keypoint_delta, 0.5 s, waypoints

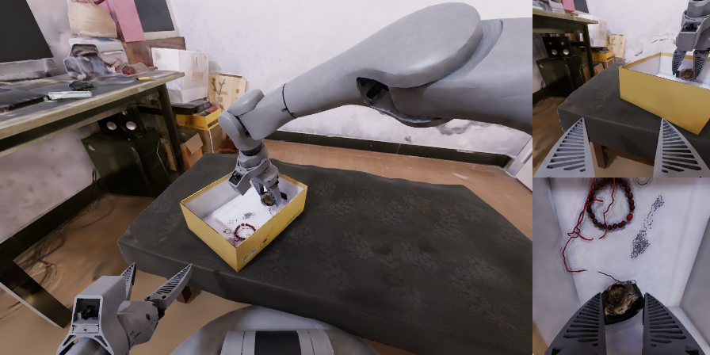R 13 485 559, 21 94 28, -74 -3 67, 67. L -241 464 281, -1 41 91, 100 2 0, 119. Base. Camera 538, 0 58 81, 100 0 0

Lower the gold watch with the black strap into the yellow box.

R496513501502496504510500497 L500500500504500500495500500 B500500500
